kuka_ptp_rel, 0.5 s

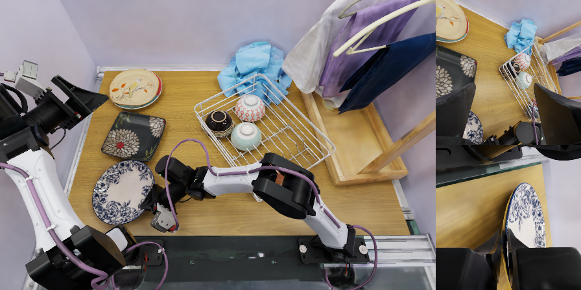R joints 69 131 86 5 -44 -91, 125 268 45, -45 77 -45, 25 60 77, 7. L joints 36 66 68 -28 57 -23, 315 351 327, 88 -39 -26, -11 -72 69, 86. Camera -111 42 853, 49 -1 -87, -1 -100 0

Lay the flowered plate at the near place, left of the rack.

R: PTP_REL {A1 1.36, A2 1.61, A3 0.54, A4 1.34, A5 0.95, A6 1.08}
R: GRIP(0.0)
L: GRIP(86.2)
